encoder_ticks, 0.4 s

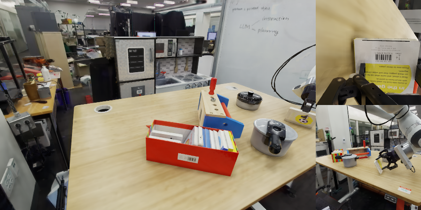R joints -85 52 52 -93 0 84 -45, 424 -236 53, -21 82 -53, -11 51 85, 75. Camera 249 639 392, 77 -46 -45, -51 -86 2
1085,2645,2635,990,2044,3006,1541,75

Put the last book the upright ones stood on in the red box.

1093,2664,2630,1007,2042,3005,1533,69
